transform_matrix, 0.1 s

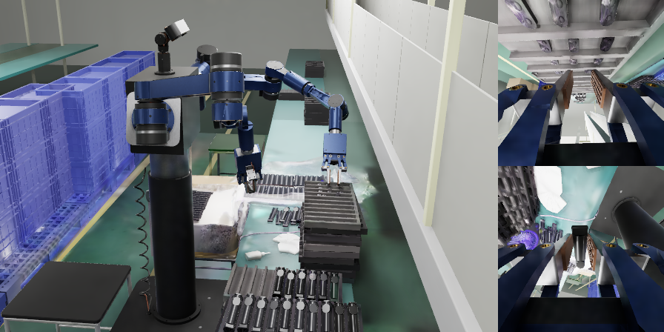R 254 -80 226, 1 44 -90, -95 -29 -15, 20. L 541 -11 235, -2 -71 -71, 100 -2 0, 26. Camera 430 -1775 928, -10 93 -34, 99 11 0
right matrix: 0.324 -0.946 0.012 0.254 -0.849 -0.286 0.444 -0.080 -0.417 -0.154 -0.896 0.226; gripper: 0.020
left matrix: 0.010 1.000 -0.016 0.541 0.705 -0.019 -0.709 -0.011 -0.709 -0.004 -0.705 0.235; gripper: 0.026

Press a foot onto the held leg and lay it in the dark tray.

right matrix: 0.324 -0.946 0.012 0.254 -0.849 -0.285 0.445 -0.080 -0.417 -0.155 -0.896 0.226; gripper: 0.000
left matrix: 0.011 1.000 -0.016 0.540 0.705 -0.020 -0.709 -0.006 -0.709 -0.004 -0.705 0.235; gripper: 0.027
